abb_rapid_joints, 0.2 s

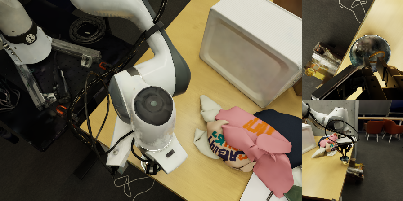R joints 24 52 -39 -88 38 127 -57, 695 -77 90, 0 0 -100, -51 86 0, 19. Camera 796 -225 751, -30 41 -86, 81 59 0
MoveAbsJ [24.4,51.6,-38.8,-88.4,37.5,126.7,-56.9], vmax, fine, tool0;
g_MoveTo 18.5;

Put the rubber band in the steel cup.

MoveAbsJ [24.7,51.5,-38.9,-88.8,37.4,127.0,-56.7], vmax, fine, tool0;
g_MoveTo 0.0;
